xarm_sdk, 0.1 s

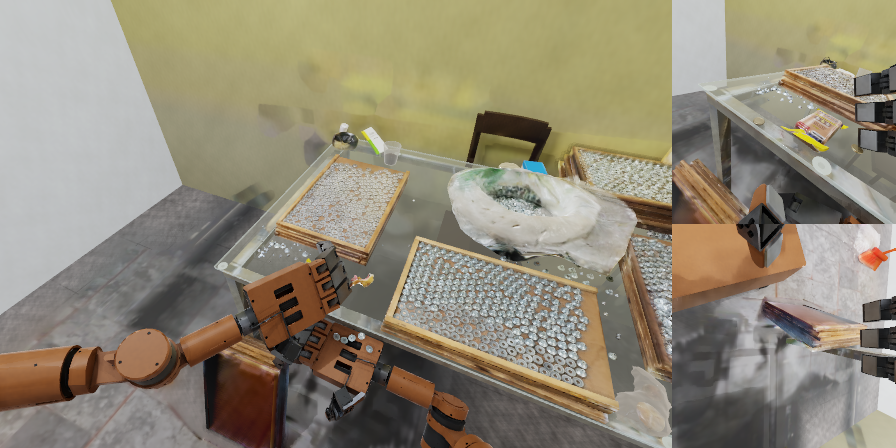R 393 31 -174, -13 -2 -99, -96 -24 13, 114, tips -129 -30 147, -226 -161 108, -203 -193 105, -176 -221 95. L 518 104 16, 53 51 -68, 85 -28 44, 115, tips -132 40 142, -209 171 108, -183 201 107, -152 224 100. Base. Camera 85 2 649, 74 0 -67, -1 -100 0
right.set_servo_cartesian([392.8, 30.8, -173.7, 172.6, 0.3, -76.3])
right.set_gripper_position(850)
right.move_thumb(-129.3, -29.6, 147.4)
right.move_index(-225.8, -161.0, 107.6)
right.move_middle(-202.5, -193.2, 105.3)
right.move_ring(-175.9, -220.8, 95.4)
left.set_servo_cartesian([518.0, 104.3, 16.0, 146.9, -35.6, 92.2])
left.set_gripper_position(806)
left.move_thumb(-132.1, 40.2, 141.9)
left.move_index(-208.6, 170.9, 107.6)
left.move_middle(-183.1, 201.1, 107.1)
left.move_ring(-151.9, 224.1, 100.0)
base.move(0.0, 0.0, 0.0)

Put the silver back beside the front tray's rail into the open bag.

right.set_servo_cartesian([392.9, 30.8, -173.7, 172.6, 0.3, -76.3])
right.move_thumb(-129.1, -29.6, 147.4)
right.move_index(-225.5, -160.7, 107.5)
right.move_ring(-175.1, -220.2, 96.2)
left.set_servo_cartesian([511.2, 101.1, 16.8, 148.6, -35.5, 93.4])
left.set_gripper_position(803)
left.move_thumb(-132.0, 40.2, 141.9)
left.move_index(-209.0, 171.1, 106.7)
left.move_middle(-183.6, 201.4, 106.3)
left.move_ring(-151.5, 223.7, 100.3)
base.move(0.0, 0.3, 0.0)
